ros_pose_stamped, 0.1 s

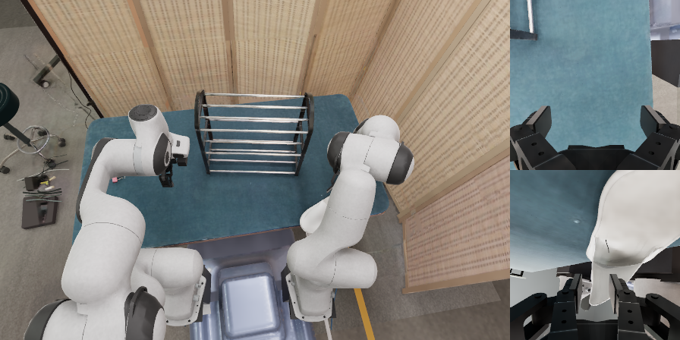R 336 -381 71, -49 73 -47, -77 -62 -16, 28. L 323 252 308, -2 1 -100, -100 0 2, 85. Camera -131 -6 1204, 46 -3 -89, -3 -100 2
right_pose: {position: {x: 0.3365, y: -0.3809, z: 0.0709}, orientation: {x: -0.788, y: 0.336, z: 0.431, w: 0.282}}
right_gripper: {position: 0.0276}
left_pose: {position: {x: 0.3225, y: 0.2524, z: 0.3085}, orientation: {x: 0.706, y: -0.708, z: -0.012, w: 0.002}}
left_gripper: {position: 0.0849}

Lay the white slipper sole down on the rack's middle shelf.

right_pose: {position: {x: 0.3361, y: -0.3798, z: 0.0708}, orientation: {x: -0.788, y: 0.335, z: 0.432, w: 0.282}}
right_gripper: {position: 0.0277}
